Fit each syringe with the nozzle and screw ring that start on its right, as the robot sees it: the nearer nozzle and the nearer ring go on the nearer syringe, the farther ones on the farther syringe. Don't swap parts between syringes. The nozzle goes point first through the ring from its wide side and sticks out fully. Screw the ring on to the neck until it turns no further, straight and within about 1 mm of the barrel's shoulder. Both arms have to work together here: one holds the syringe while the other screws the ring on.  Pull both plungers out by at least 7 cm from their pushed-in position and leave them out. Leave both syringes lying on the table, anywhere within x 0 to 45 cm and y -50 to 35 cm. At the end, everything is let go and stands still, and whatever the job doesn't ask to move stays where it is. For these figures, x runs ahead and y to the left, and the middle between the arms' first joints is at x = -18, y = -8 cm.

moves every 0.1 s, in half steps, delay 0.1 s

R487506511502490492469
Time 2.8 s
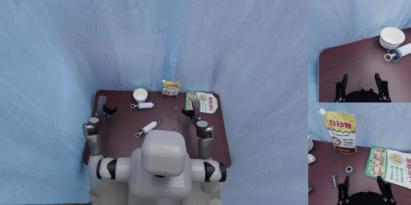C561 R568789399486558580599502516070e585782273 L428791401522559577596502472070e427780275

R471512520503480484469
R440528543506460466481
R415538561509442451500 L502500500
R407546565507434444500 L524502505498508506500
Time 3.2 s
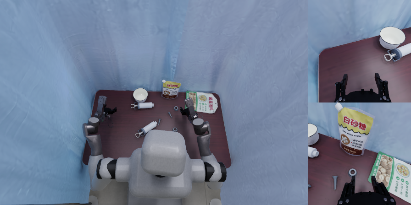C561 R558793405479558579592485536041e594779280 L428791401522559577596502472070e427780275

R411544565507434442500 L547506509497514510500
R432536538497440444500 L581508518493526518500
R452530509485450447500 L605510524491534525500
R479520473471462449500 L626510527490540529500
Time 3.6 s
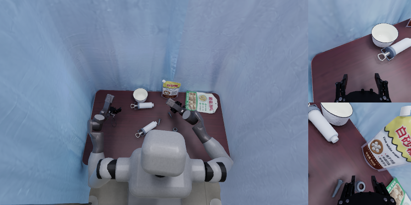C561 R541803412469569565555457571041e607768304 L440793403525564572591510460070e423778280

R495514446463470450500 L634512529490542529500
R505506440463470452500 L630510527488544531500
R507508438461470454500 L621512523486544533500
R515502451472456461500 L599506513482548535492
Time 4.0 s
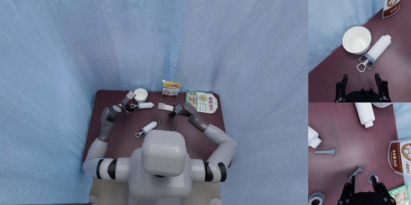C561 R539808399484592536521468592041e611753322 L466796408530576557572521434070e416771300

R516494463481442473500 L580504500476550537492
R533492474489426487500 L546498492472550542495
R537488484494412496500e546434496 L533496482466552544500
R545488486494410502500e544432494 L523494481466550546500
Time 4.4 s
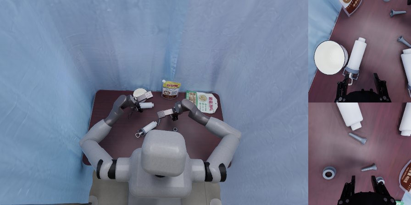C561 R541808390486598516469480593041e613740330 L482799405525593529537518409063e414753326

R548484493496408504500 L525492479468548544500
R544486494496416504500 L520494461474530537500
R538490494494424504500 L515494447480512533500
R526492497496450502500e497464514 L523502415485490521500
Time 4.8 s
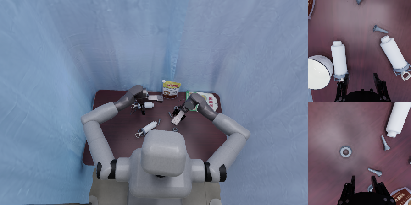C561 R548805387477597500419481555041e619731329 L488798395504600501508501400063e421726345

R514496501498472502500e497462516 L523500401495474510500
R508496502500486500500 L516502429498480506500e535342510
R506498504 L506500424503468510500e540340506
L501502400501454512500e540356500
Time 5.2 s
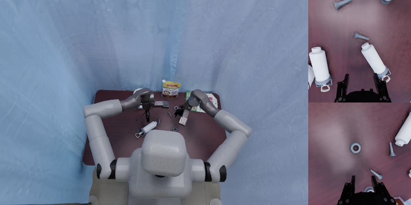C561 R551804386476597494410480539041e619725331 L495799382502600494513494401063e426712349

Re498470508 L493504400501452514500e538378496
Re499464510 L483504405499454516500e538390494
R506498504 L472504425499462518500e532412492
L465502448501470518500e524436493
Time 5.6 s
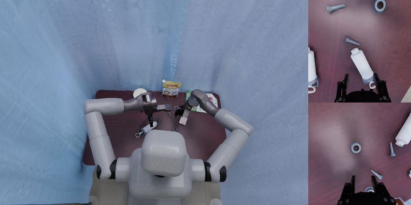C561 R551804386476597494410480539041e619722332 L500799373504600494525493404063e430700349

L468502472501482514500e514460495
L482500493502494508500
L496500500
hold
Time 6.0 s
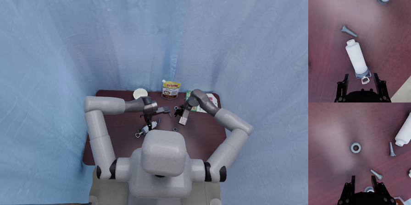C561 R551804386476597494410480539041e618722332 L496799367497600494536496407063e432693348

hold
hold
hold
L498512502500492500500
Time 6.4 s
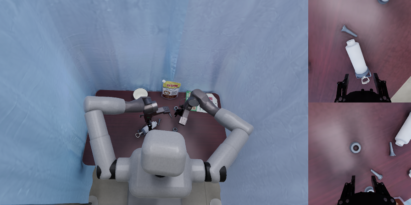C561 R551804386476597494410480539041e618721332 L496799367497600495536496407063e433693349

L498526502500484500500
L494552504500470500500
L492572504500458500500e531510510
L490574503498468502500e527522513
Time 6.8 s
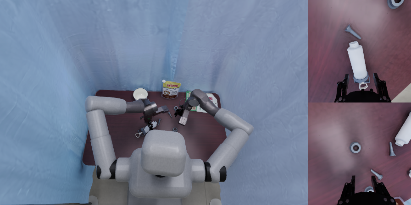C561 R551804386476597494410480539041e618721332 L496806368500600494551495414063e435695349

L488564503500484504500
L496546498500494500500
L498530496
L500514498498500500460
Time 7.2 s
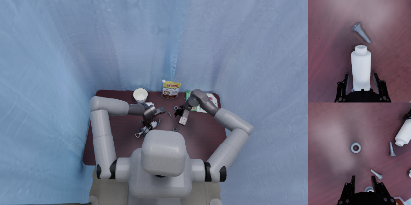C561 R551804386476597494410480539041e618721332 L495817368499600495560496420063e438699351

L500506498498498500460e494514502
L500502500500500500460e494512500
L502500500500500500460
L502500500500500500460
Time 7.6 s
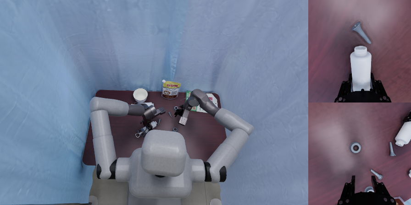C561 R551804386476597494410480539041e618721332 L494818368499600494561496421043e437701352

L502502500500500500460
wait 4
L500484500
L500468500
L505436524503508482490
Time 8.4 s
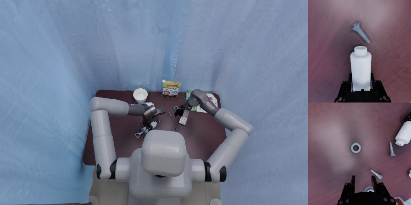C561 R551804386476597494410480539041e618721332 L494817368499600493561496421043e436700351

Re496478506 L508412546506514468490
Re496472506 L508402570509518451490
R504500502 L514404581513526441490
L511414588515524437490
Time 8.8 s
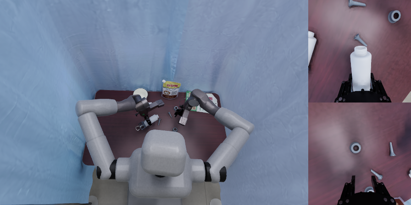C561 R551804386476597494410480539041e618718333 L497801377524597497546485413043e421698345

L507420592517524437490
L503436592521520439490
Re494474506 L501452590525518441490
R482502499502498496489e483474517 L500468576523516449490
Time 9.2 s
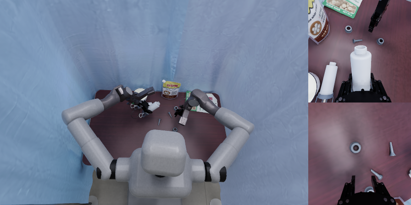C561 R551805386476597494410480539041e617718333 L501786395565576500520483404043e409702338

R470500502504494492489 L500476570520512455490e500566506
R436504497503488490493 L501486550514508469490e504556508
R418508496505486484500 L502494534509502479490
R402508497507484482500 L505496514503502490490
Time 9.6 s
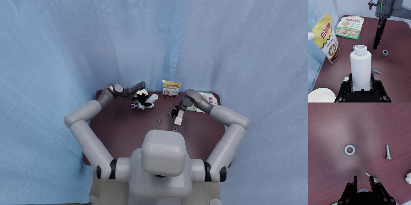C561 R543805387483598495407485535030e611715339 L501781406583555502508491401043e408712338

R400508497507484482500 L500498506
R408508499505484484500e396474546 L502496504
R414508499505484484500e394470538 L502496502
R446504505505490488500 L502496502
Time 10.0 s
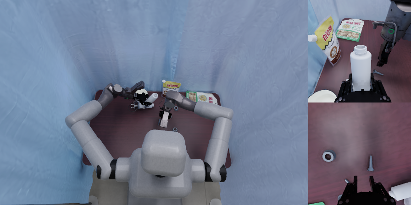C561 R523807386495600498403496524030e593714348 L501781407585553502507492401043e409714339

R464504502504494492500 L502496502
R490504503e474482505
R496504498e486482503
R506500506
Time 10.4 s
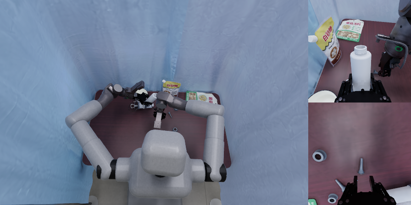C561 R516807386500600500402500521030e583711351 L501781407585553502507492401043e409714339

R504500502
hold
hold
hold
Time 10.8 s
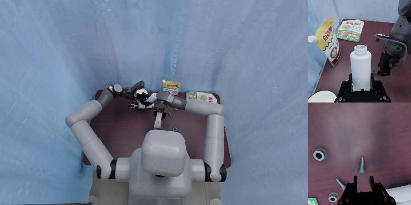C561 R517807386500600500402500521030e582710351 L501781407585553502507492401043e409714339

hold
hold
R500510498500502502488
R498518494500504502488
